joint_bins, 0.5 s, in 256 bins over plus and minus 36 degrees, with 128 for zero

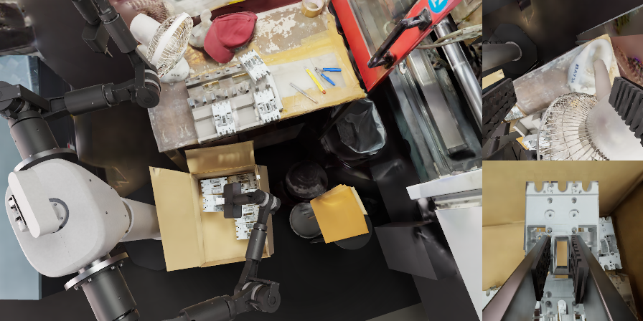R joints -37 75 18 -63 88 91 -108, 386 -138 -125, -50 27 -82, 49 87 -1, 18. L joints -2 107 -119 -99 110 151 -44, 341 501 292, -1 -2 -100, 65 76 -2, 80. Camera 413 -279 1342, 10 17 -98, 86 -51 0

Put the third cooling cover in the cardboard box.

116 147 103 159 105 92 97 0 128 128 128 128 128 128 128 255
